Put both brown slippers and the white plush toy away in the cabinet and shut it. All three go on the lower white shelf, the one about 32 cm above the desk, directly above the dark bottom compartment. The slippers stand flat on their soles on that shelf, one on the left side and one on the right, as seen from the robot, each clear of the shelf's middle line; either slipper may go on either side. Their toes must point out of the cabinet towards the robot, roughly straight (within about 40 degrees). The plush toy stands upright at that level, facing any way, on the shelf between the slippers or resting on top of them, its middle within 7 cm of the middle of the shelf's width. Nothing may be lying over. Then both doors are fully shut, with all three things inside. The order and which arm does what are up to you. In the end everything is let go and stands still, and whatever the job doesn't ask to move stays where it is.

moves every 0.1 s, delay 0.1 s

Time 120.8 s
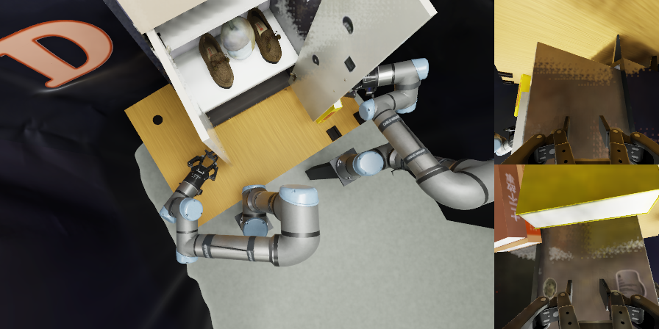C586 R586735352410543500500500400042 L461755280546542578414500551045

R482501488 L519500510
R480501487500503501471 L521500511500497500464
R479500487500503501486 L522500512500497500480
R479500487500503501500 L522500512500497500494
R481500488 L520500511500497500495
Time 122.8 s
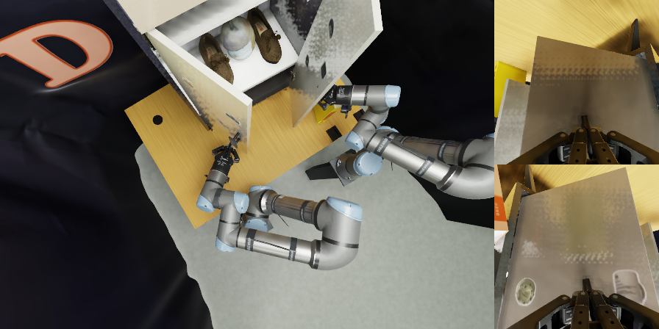C586 R561735342412542520478500402001 L482755296528543586405500530000

R478500497500507500500 L514499518500493500500
R478500499500507500500 L513499519500493500500
R478500501500507500500 L512498520500493500500
R477500502500507500500 L511499521501493500500
R476500503500508500500 L510499522500493500500
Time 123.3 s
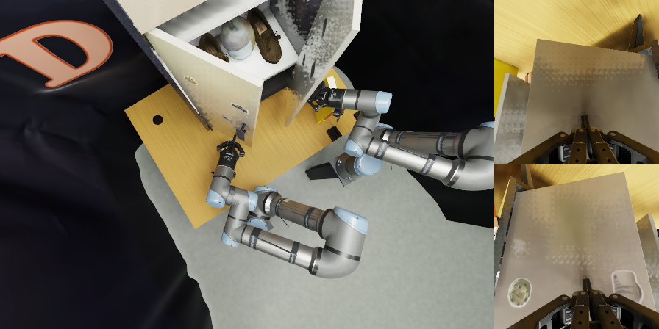C586 R555735341413543526471500404001 L485755301521543588403500524000

R476499504500508500500 L510499523501492500500
R475498504500508501500 L510499523500492500500
R475498505500508501500 L510499523501492500500
R478499504500507501500 L509499521501493500500
R478499506500507500500 L507499522501493500500
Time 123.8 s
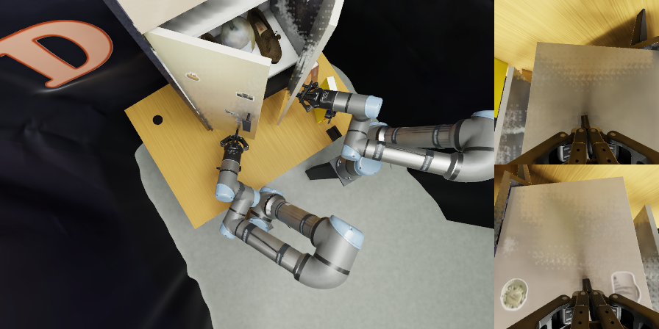C586 R547735342416543534463500407001 L488755309513543589401500515000

R478499507500507500500 L505499522500493499500
R478499509500507500500 L504500523500492499500
R478499510500508500500 L502499524500492500500
R478499511500508501500 L502499525500492500500
R477499511500508501500 L502499526501492500500
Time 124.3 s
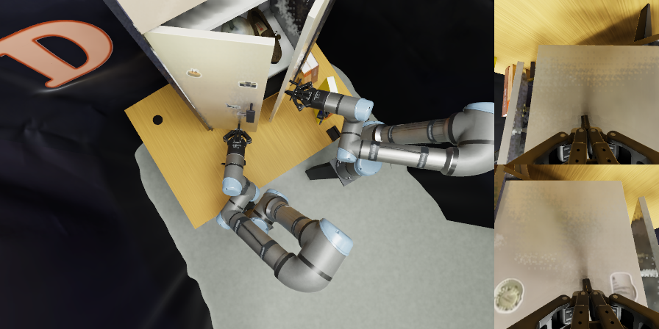C586 R541735345419543540456500410001 L490755315507543590400500507000

R478499511500508501500 L502498525501492500500
R479499510500507500500 L501498523501493500500
R481499510500506500500 L500498522501493500500
R483498510500506500500 L499499520500494500500
R485498510500506500500 L498499519500494500500
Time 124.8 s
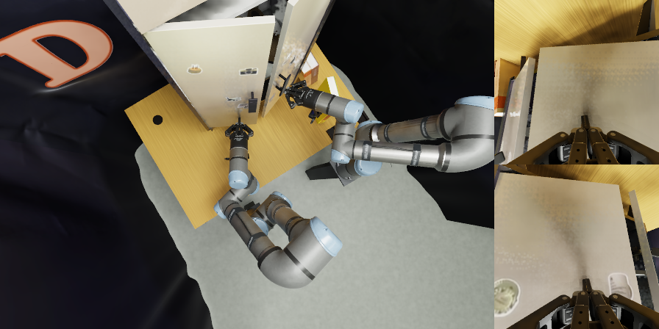C586 R535735348422543546449500414001 L490755322500543591400500500000

R487499510500505500500 L497499517500495500500
R488499510500505500500 L497499515500495500500
R490499509500504500500 L497499514500496500500
R491499508500504501500 L497499513500496500500
R491499508500504501500 L498499512500497500500
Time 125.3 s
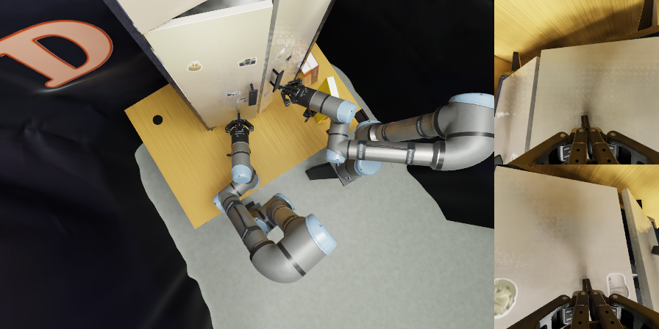C586 R531735351425543551444501417001 L490755327495543590400500494000

R492499507500503501500 L498499511501497500500
R493499506 L498499510
R493499505500502500500 L498499509501497500500
R494499505 L498499508
R495499505500503500500 L499499507
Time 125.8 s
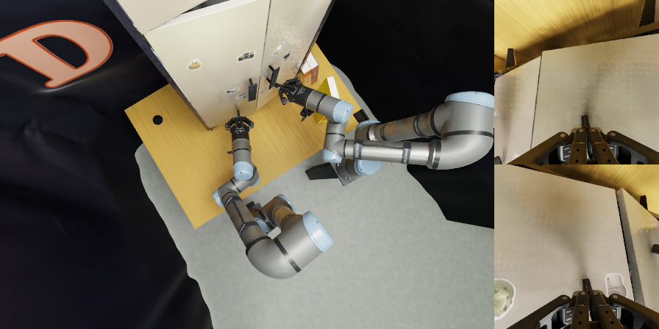C586 R529735353426542553442500419001 L489755330492542590400500491000

R496499505 L499499506500498500500
R496499504 L499499506
R496500503 L499499505
R496500503 L499499505500498500500
R496500503500502500500 L499499505
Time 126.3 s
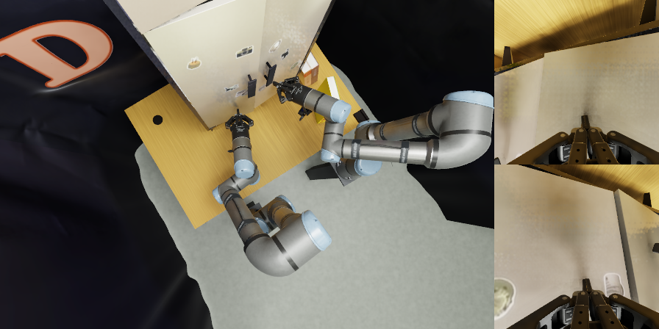C586 R528735354428542554440500420001 L488755332490542590401500489000

R496499503 L499499505
R497499503 L499499505
R496499503 L499499505500498500500
R496499503 L499499505
R496499503500501500500 L499499505
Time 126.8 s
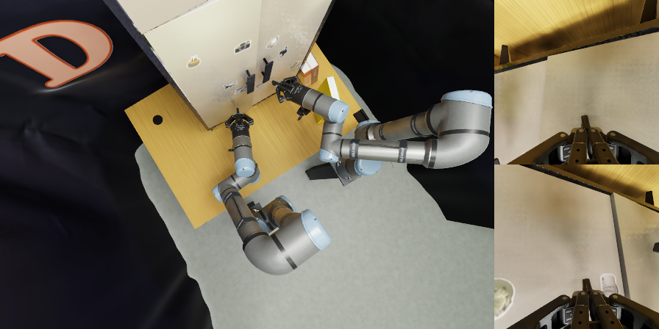C586 R527735355428542555439500421001 L488755333489543590401500488000

R497499503 L499499505
R497499503 L500499504
R498500502 L500499503
R499500502 L500499502
hold
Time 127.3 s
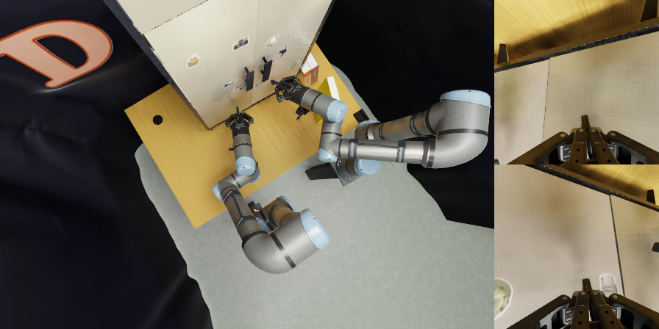C586 R526735356429543556439501421001 L488755334488543590401500487000

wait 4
L500500501
R499500500
R499500501 L499500502
L499500502
R499500502 L499500502
R499500502 L499500502
R499500502 L499500502
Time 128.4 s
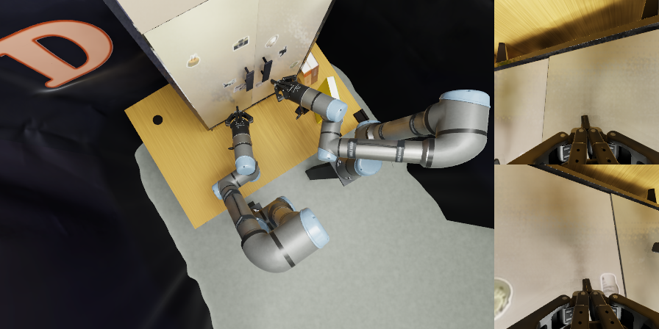C586 R525735356429542556438500421001 L488755335488542590401500487000

R499500502 L499500502
R499500502 L499500502
R499500502 L499500501
R499500502 L499500501
R499500502 L499501501
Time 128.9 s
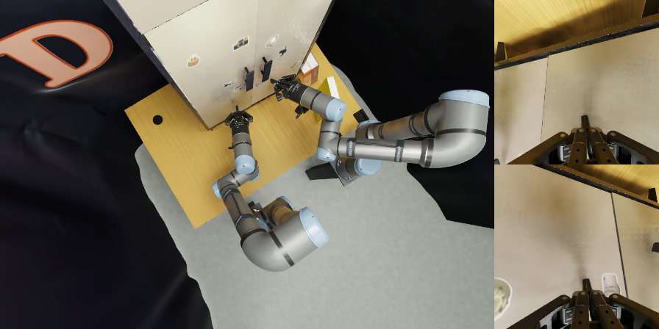C586 R525735357429542556438500421001 L487755336488542590401500487000

R499500502 L498501502
R499500502 L498501502
R499500502 L498500502
R499500502 L499500502
R500500500 L500500500
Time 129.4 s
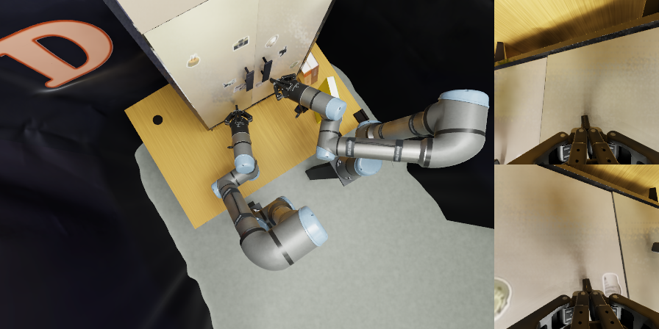C586 R525735358429542556439500421000 L487755336488543590401500487000

hold
R501500499
R501500499
R502500498
R502500497
R502501497
R502501497
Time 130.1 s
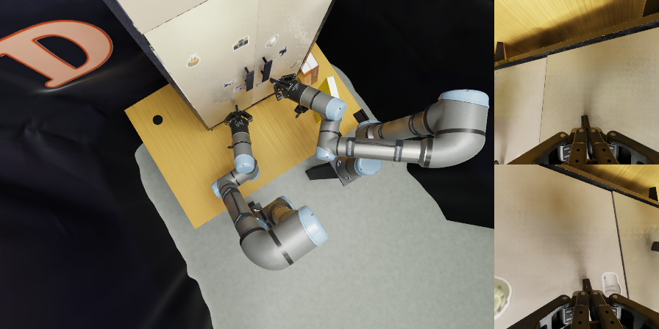C586 R525735358429542556438500421001 L487755336488543590401500487000

R502501498
R502501498
R501501499
R501502499 L499500501
L499500502
L499500502
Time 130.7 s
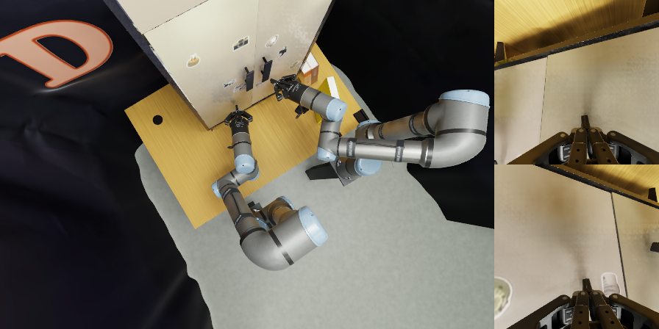C586 R525735357429542556438500421001 L487755336488543590401500487000

L498500503
L498500503
L498500503
L499500502
L499501502
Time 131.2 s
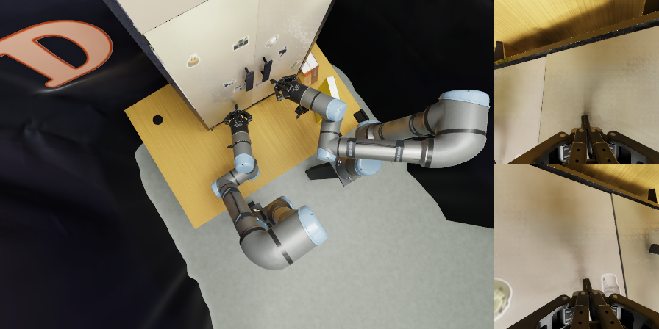C586 R525735357429543556438500421001 L487755337488542590401500487000

L499501502
L499501503
L499500503
L500500500
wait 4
R499499501
hold
R499499502
R499500502
R499500502
R499500502
hold
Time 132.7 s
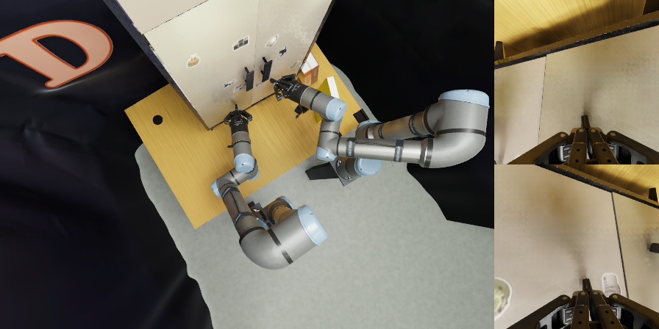C586 R525735357429542556438500421001 L487755337488542590401500487000

R499500502
hold
R499500502
R500500500
hold
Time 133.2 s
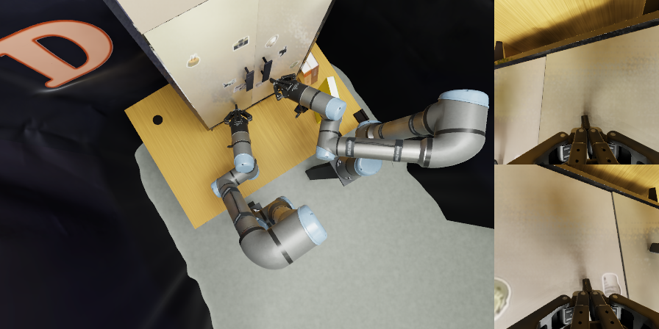C586 R524735358429542556439500421000 L487755337488543590401500487000

R501500499
R501500498
hold
hold
hold
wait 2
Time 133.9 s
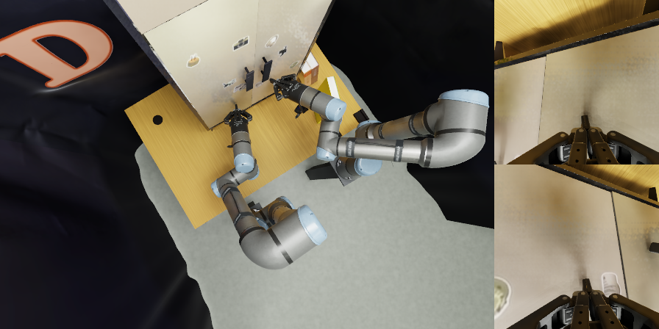C586 R525735357429542556438500421001 L487755337488543590401500487000

R512483488 L505482484
R524464476 L510464467
R534447464500500500540 L514447452500500500540
R542436457500500500540 L518437441500500500540
R534449465500500500540 L515450452500500500540
R525463476500500500540 L511465465500500500540
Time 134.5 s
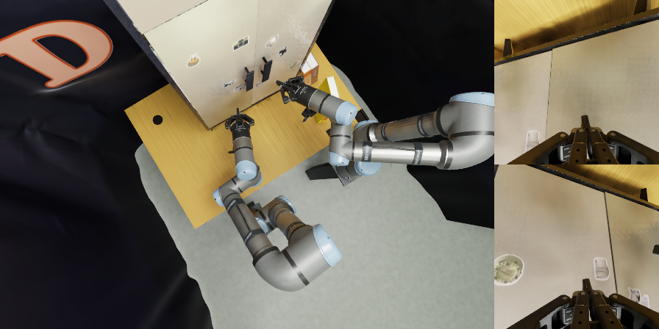C586 R531724350429543556438501421007 L489744328488543590401500486005

R514478487500500500540 L507481479500500500540
R507488494500500500540 L504491489500500500540
R503493498500500501540 L502497495500500500540
R501496499500500501540 L501499497500500500540
R500497500500500501537 L501500499500500500540
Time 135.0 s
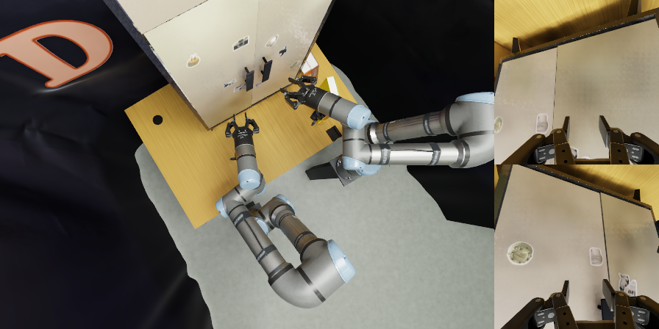C586 R536718345429543556438501421058 L491737321488542590401500486052

R500499500500500500523 L500501500500500500529
R499499500500500500510 L500501500500500500514
R499500500500500500508 L500501501500500500507
hold
hold
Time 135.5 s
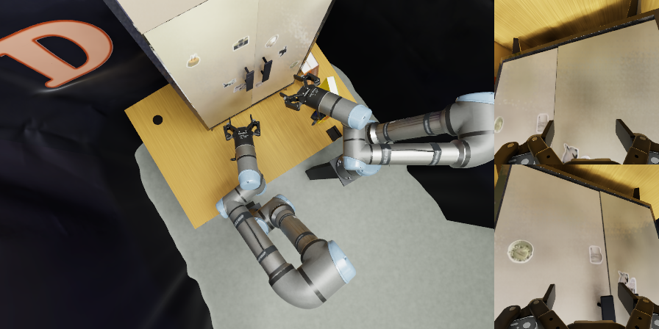C586 R536717345429542556438500421088 L491737321488542590401500486087

hold
hold
hold
hold
hold
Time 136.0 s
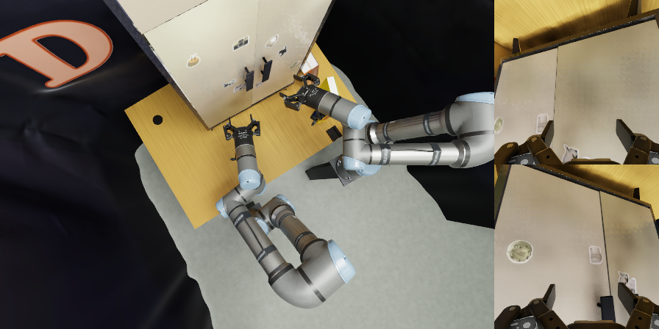C586 R536717345429542556438500421088 L491737321488543590401500486087

hold
hold
hold
hold
hold
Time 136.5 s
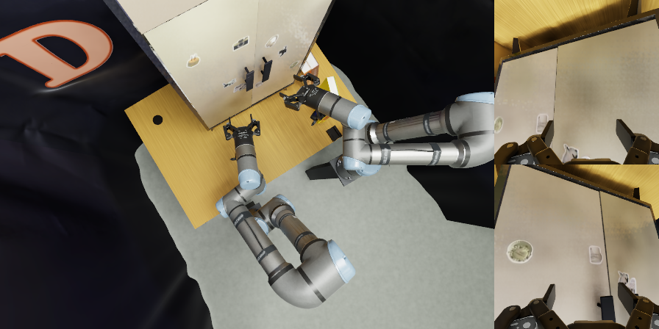C586 R536717345429542556438500421088 L491737321488542590401500486087

hold
hold
hold
hold
hold
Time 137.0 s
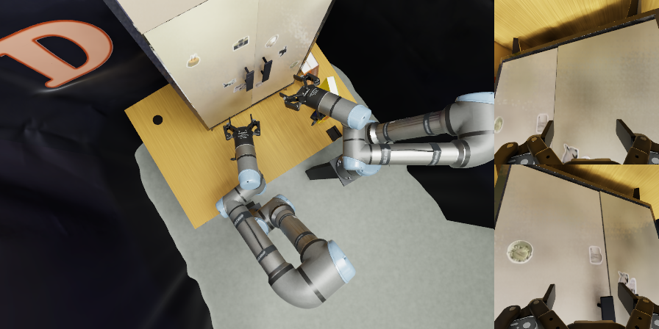C586 R536717345429542556438500421088 L491737321488542590401500486087

done
